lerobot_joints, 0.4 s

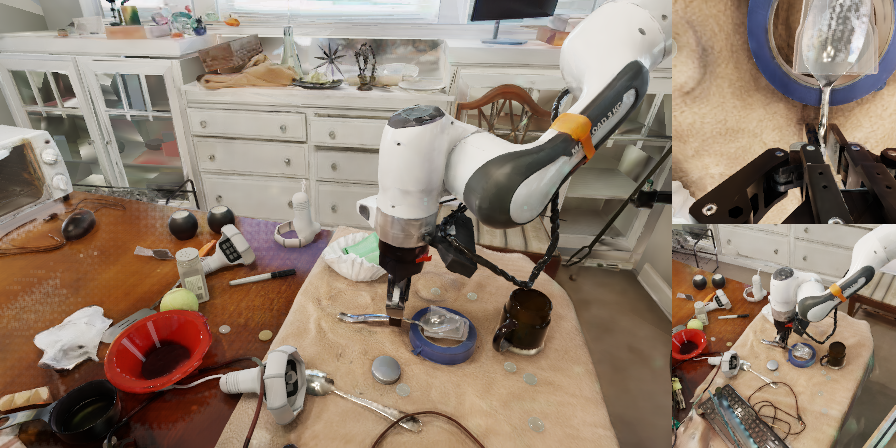R joints -58 56 65 -120 -69 125 31, 549 60 34, 0 0 -100, -28 96 0, 10. Camera 383 528 511, 44 -73 -52, -85 -52 0
{"j1.pos": -58.0, "j2.pos": 56.2, "j3.pos": 65.2, "j4.pos": -120.4, "j5.pos": -69.1, "j6.pos": 125.2, "j7.pos": 31.4, "grip.pos": 12}

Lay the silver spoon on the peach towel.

{"j1.pos": -58.4, "j2.pos": 55.8, "j3.pos": 65.3, "j4.pos": -121.1, "j5.pos": -69.4, "j6.pos": 125.9, "j7.pos": 31.8, "grip.pos": 0}
